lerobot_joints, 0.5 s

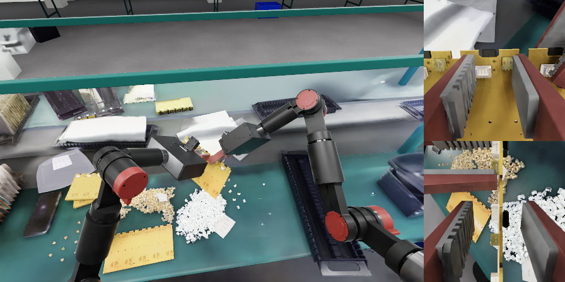R joints 151 -102 -88 -58 40 108 -9, 500 -8 219, -3 72 -69, 57 -55 -61, 29. L joints -102 -114 135 -118 8 90 4, 518 33 220, 57 -56 -60, -70 -71 -1, 22. Torso joints 540. Base. Head 0 45. Camera 108 2 685, 71 0 -70, 0 -100 0
{"right_j1.pos": 151.1, "right_j2.pos": -102.4, "right_j3.pos": -87.7, "right_j4.pos": -58.1, "right_j5.pos": 40.4, "right_j6.pos": 107.8, "right_j7.pos": -9.4, "right_grip.pos": 41, "left_j1.pos": -101.7, "left_j2.pos": -113.6, "left_j3.pos": 134.8, "left_j4.pos": -118.4, "left_j5.pos": 8.5, "left_j6.pos": 89.8, "left_j7.pos": 4.0, "left_grip.pos": 32, "t1.pos": 539.7, "forward.pos": 0.0, "left.pos": 0.0, "turn_left.pos": 0.0, "pan.pos": 0.0, "tilt.pos": 45.0}

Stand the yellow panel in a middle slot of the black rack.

{"right_j1.pos": 151.1, "right_j2.pos": -102.4, "right_j3.pos": -87.7, "right_j4.pos": -58.1, "right_j5.pos": 40.4, "right_j6.pos": 107.8, "right_j7.pos": -9.4, "right_grip.pos": 0, "left_j1.pos": -101.8, "left_j2.pos": -113.6, "left_j3.pos": 134.7, "left_j4.pos": -118.4, "left_j5.pos": 8.5, "left_j6.pos": 89.8, "left_j7.pos": 4.0, "left_grip.pos": 0, "t1.pos": 539.7, "forward.pos": 0.0, "left.pos": 0.0, "turn_left.pos": 0.0, "pan.pos": 0.0, "tilt.pos": 44.9}
